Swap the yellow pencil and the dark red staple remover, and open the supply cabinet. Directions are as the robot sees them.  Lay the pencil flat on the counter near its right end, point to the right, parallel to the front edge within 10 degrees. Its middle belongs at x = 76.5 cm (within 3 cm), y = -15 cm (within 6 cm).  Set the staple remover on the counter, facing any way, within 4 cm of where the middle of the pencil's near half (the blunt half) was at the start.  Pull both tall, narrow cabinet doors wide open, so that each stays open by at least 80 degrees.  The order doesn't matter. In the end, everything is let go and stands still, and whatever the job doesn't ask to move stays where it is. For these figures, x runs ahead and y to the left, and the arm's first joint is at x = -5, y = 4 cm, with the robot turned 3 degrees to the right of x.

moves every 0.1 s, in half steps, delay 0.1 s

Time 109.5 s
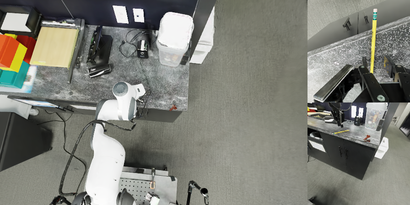C575 R468749318507599515409500542035e455652193

R502518505
R501518507
R502518510
R502516510
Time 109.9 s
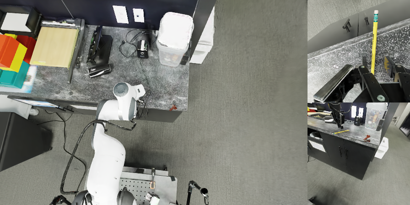C575 R468752318507599514409501542035e455653193

R502518510
R504518511
R504516511
R503516513
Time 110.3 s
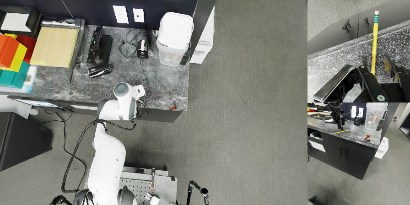C575 R468755318507599513409501542035e455655194

R504518513
R504516513506498501500
R504516513506498501500
R506518514506498501500
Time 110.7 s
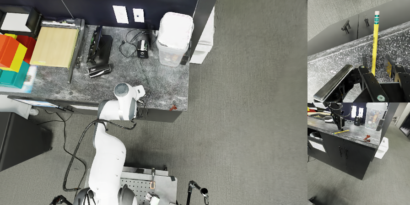C575 R468757318507599513409501542035e455657195

R506514514506498501500
R506516514506498501500
R508518515506498501500
R506516514506498501500
